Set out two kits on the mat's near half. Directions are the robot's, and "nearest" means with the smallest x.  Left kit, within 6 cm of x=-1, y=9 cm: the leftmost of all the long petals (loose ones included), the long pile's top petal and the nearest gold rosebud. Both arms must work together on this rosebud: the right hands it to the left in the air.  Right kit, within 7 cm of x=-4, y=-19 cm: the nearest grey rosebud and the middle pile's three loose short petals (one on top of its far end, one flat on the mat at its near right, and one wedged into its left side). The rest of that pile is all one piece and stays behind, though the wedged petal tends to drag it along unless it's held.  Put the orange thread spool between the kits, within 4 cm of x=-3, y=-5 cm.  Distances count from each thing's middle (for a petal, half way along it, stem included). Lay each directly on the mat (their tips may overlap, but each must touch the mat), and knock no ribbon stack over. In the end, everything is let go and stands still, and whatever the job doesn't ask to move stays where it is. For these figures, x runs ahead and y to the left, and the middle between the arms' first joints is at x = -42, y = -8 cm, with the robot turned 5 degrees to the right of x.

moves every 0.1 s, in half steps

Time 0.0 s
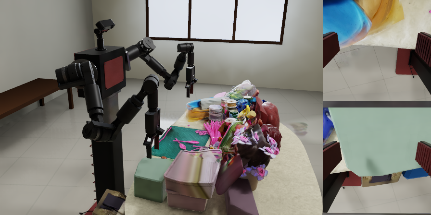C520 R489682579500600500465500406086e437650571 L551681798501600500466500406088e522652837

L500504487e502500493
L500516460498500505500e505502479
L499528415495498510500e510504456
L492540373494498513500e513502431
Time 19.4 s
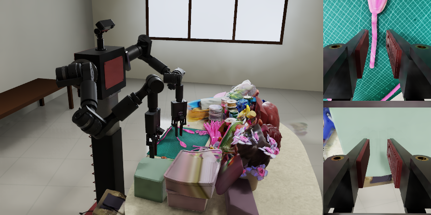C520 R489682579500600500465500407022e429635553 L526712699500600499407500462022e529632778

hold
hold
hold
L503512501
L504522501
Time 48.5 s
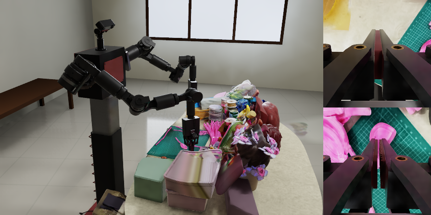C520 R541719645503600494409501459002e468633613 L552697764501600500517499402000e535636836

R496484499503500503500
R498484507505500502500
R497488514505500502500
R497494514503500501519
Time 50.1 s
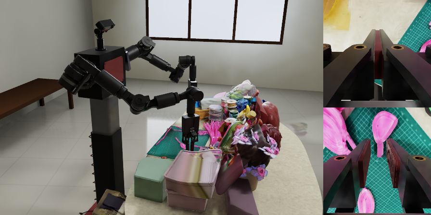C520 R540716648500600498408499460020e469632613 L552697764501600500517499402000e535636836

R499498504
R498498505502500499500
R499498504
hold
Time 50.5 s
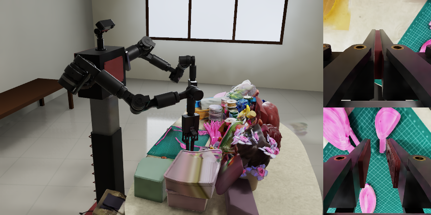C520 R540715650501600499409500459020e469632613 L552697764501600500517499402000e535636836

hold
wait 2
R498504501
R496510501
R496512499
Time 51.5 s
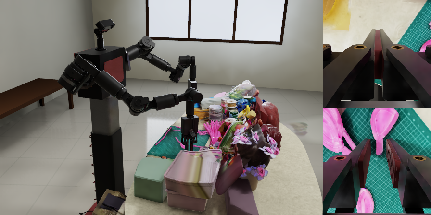C520 R539718649500600500408500460020e468634613 L552697764501600500517499402000e535636836

R496510499
R496510501
R496512501
R498508501500500500494
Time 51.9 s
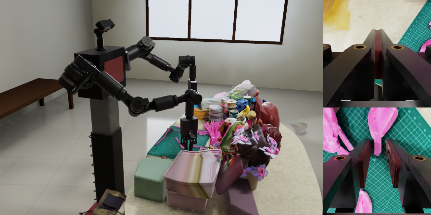C520 R538720650500600500408500460019e467635612 L552697764501600500517499402000e535636836

R497502499501500502494
R500500500500500500489
R500500500500500500492
R498500501500500500493
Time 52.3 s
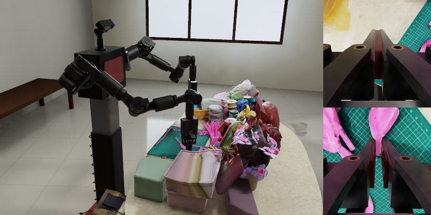C520 R538720650501600500408501460006e467635613 L552697764501600500517499402000e535636836

R500500500500500500495
R500500500500498500495
R500500500500500500495
R500488500500500500504
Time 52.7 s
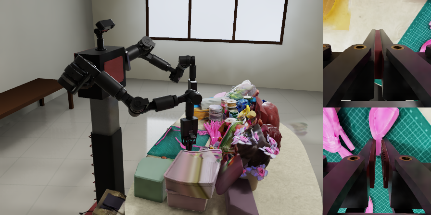C520 R538720650501600500409501460006e467635612 L552697764501600500517499402000e535636836

R500476500
R500478500
R502478499
R500474500
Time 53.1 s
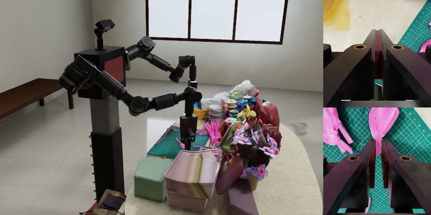C520 R537717651499600500409499459006e468634612 L552697764501600500517499402000e535636836

R502470499
R502482499
R502482499
R500474500
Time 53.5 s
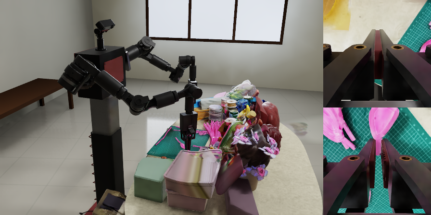C520 R537712650499600500409499459006e468633612 L552697764501600500517499402000e535636836

R500480500
R503492501
R502498499
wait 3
R493502505e499504503
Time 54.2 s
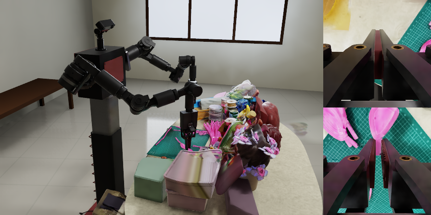C520 R537710651500600500409500459006e468633612 L552697764501600500517499402000e535636836

R474508516498494501500e491518503
R451518529497488503500e481534507
R430524540497486503500e470550511
R410524550498484501500e459562511
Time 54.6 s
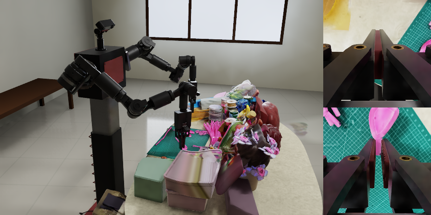C520 R526712656499600498412498452006e464639613 L552697764501600500517499402000e535636836

R398522552500482500500e450566510
R393516552501482502500e447566513
R394510549502484499500e446560515
R402504542502488499500e445554513
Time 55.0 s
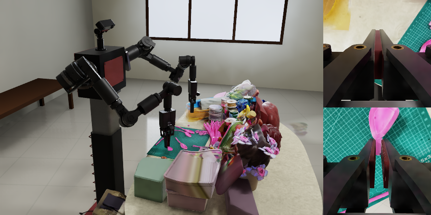C520 R507715666499600498418498443006e455651615 L552697764501600500517499402000e535636836

R414498533504490499500e452544513
R435496526504494499500e461534510
R461498514e477520506
R485500505e491508503
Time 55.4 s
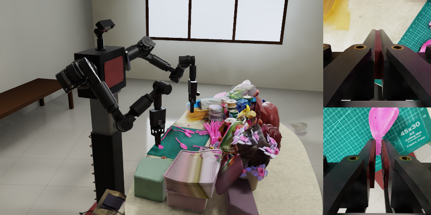C520 R493714671500600500421500439006e447658617 L552697764501600500517499402000e535636836

hold
hold
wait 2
R498510501
R498520501
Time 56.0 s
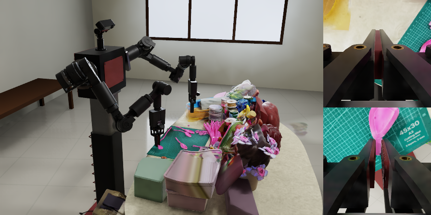C520 R493715671500600500421500439006e446659617 L552697764501600500517499402000e535636836

R497520499
R499518498
R499516498
R499514498
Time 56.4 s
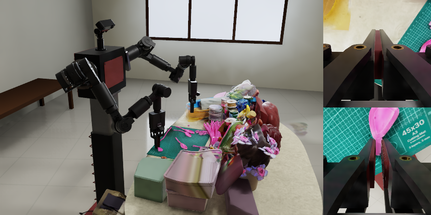C520 R493719671500600500421500439006e445660616 L552697764501600500517499402000e535636836

R500508500500498500514
R500502500500498500514
R500500500500500500511
hold
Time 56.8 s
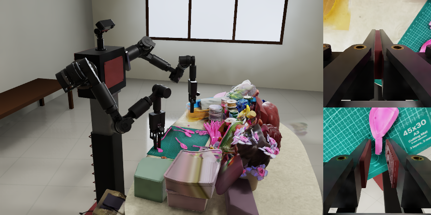C520 R493719671500600500421500439018e445660616 L552697764501600500517499402000e535636836

hold
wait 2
R500490500
R500478500
R500474500
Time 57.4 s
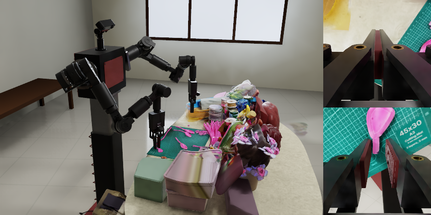C520 R492718670499600499421499439018e445660616 L552697764501600500517499402000e535636836

R500472500
R500478500
R501480502
R501478502
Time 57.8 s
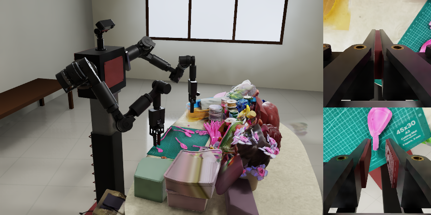C520 R492713670499600499421499439018e447658617 L552697764501600500517499402000e535636836

R500486500
R502496499
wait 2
R502500499e502498499
R512500491498494501500e505496496
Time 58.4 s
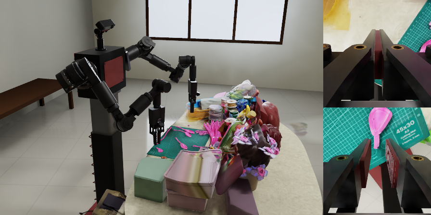C520 R493712670499600499422499438018e448657617 L552697764501600500517499402000e535636836

R525502480498488501500e512490491
R536502470498486501500e518484485
R545500460496482501500e525478482
R556498454494478502500e530472483
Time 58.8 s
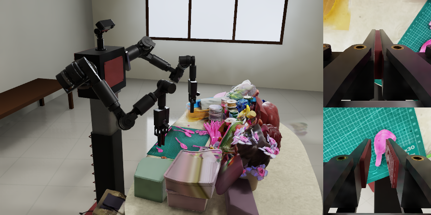C520 R499712666499600498430498429018e451655615 L552697764501600500517499402000e535636836

R564494447494476502500e533466480
R567490439497474503500e535462474
R572486434499472503500e535458473
R575482430499474503500e535456473
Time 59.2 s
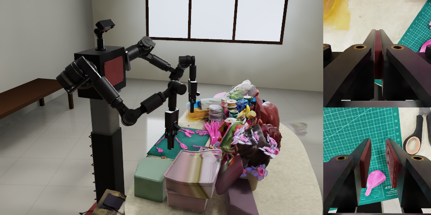C520 R512710654497600495448494415018e458647610 L552697764501600500517499402000e535636836

R575476430499474503500e535452474
R573470431501474502500e533450473
R568468430503474501500e528450473
R566466431504476499500e526452473
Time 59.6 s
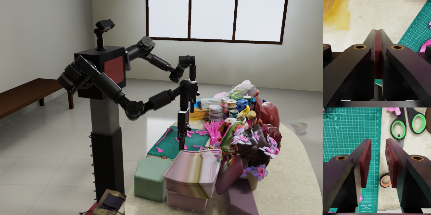C520 R529704638497600496471495405018e465636604 L552697764501600500517499402000e535636836

R562464435504478499500e523452475
R555462440504480499500e522454479
R547464447504482499500e517458481
R539468456504484499500e513464483
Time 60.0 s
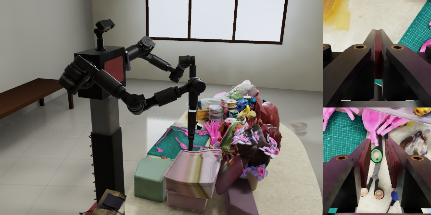C520 R540697626498600498487498401018e469627600 L552697764501600500517499402000e535636836

R531474463504488499500e510470486
R522480473503494497500e507480489
R514488484501496497500e502490493
R504496494e501494497
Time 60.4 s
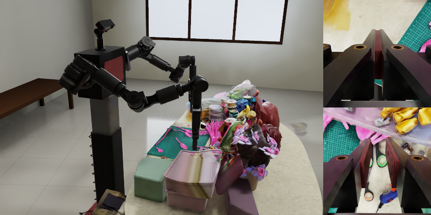C520 R543694621499600500493500400018e471624598 L552697764501600500517499402000e535636836

hold
hold
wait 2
R510508498500500500494
R516516498500500500494
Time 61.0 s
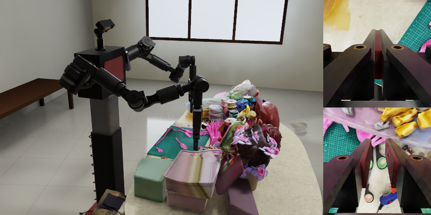C520 R545695621500600500492500400015e471623599 L552697764501600500517499402000e535636836

R511512500500502500490
R512514498500502500493
R516520498
R513514500
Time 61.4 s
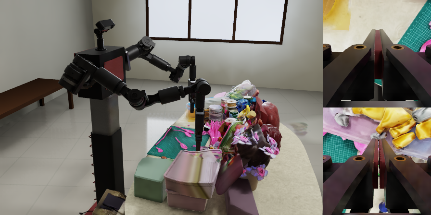C520 R548698620500600500491500400001e472622600 L552697764501600500517499402000e535636836

R504508501501500502505
R503506501501500502505
R503506501500500500505
R500506500500500500505
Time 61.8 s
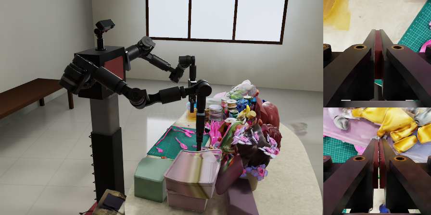C520 R549699620499600500491500400001e473621602 L552697764501600500517499402000e535636836

R500506500500500500505
R501506502500500500505
R502506506500506500505
R504502511500512500505
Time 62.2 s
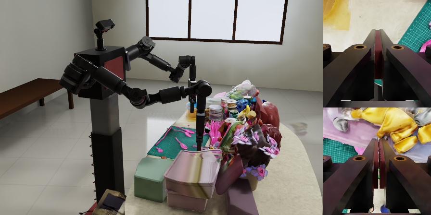C520 R549699620499600500488499401001e473621602 L552697764501600500517499402000e535636836

R506500517499514498505
R507502519501516497505
R506502521502516499505
R506502523502516499505
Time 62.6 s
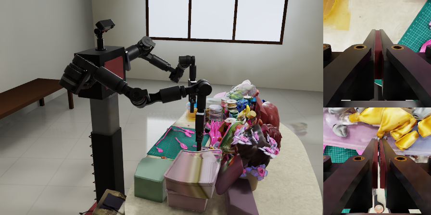C520 R549699620499600498476498403001e473621604 L552697764501600500517499402000e535636836

R510502528502514499500
R510502528502514499500
R500500513500510500500
R500500511500508500500
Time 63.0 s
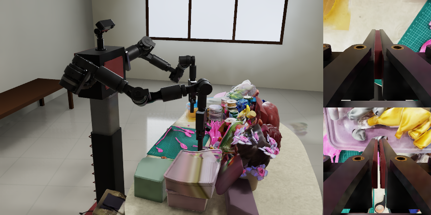C520 R551699626500600500466500406002e474620608 L552697764501600500517499402000e535636836

R502502512500512500500
R502502510500508500500
R501494504
R501486502
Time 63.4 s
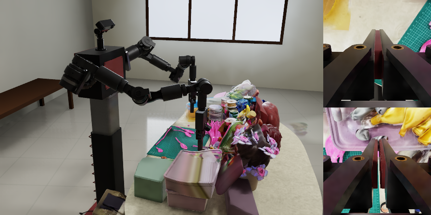C520 R551699627500600500461500408002e474619609 L552697764501600500517499402000e535636836

R498482501
R497482499
R497480497500500500530
R494478496500500500530
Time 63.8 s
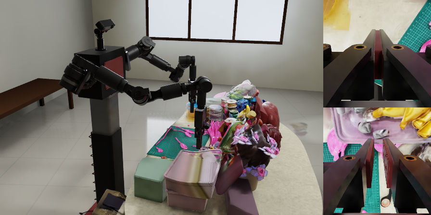C520 R550696628499600500462500408019e475619609 L552697764501600500517499402000e535636836

R497486497500500500520
hold
hold
hold
R502502499497498491500
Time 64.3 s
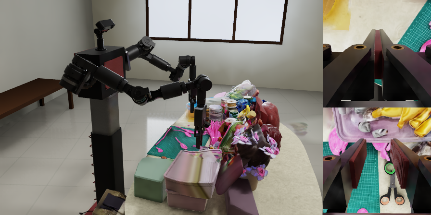C520 R550694628501600500462500408030e474620607 L552697764501600500517499402000e535636836

R504502499495496481500
R501504496492494473500
R501504496489494470500
R501506496488492468500
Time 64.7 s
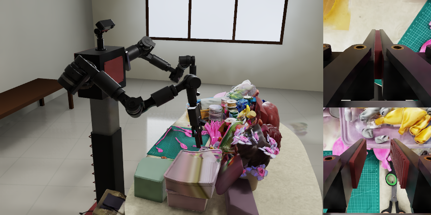C520 R551694629521598495465502406030e466633598 L552697764501600500517499402000e535636836

R501506496490492467500
R501504496490492467500
R501504496488492468500
R499504496488492466500
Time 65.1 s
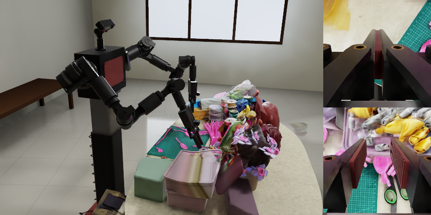C520 R552694628542590490470503405030e457642590 L552697764501600500517499402000e535636836

R499504496488494468500
R499504496488494468500
R499504498490492467500
R499506498488492468500
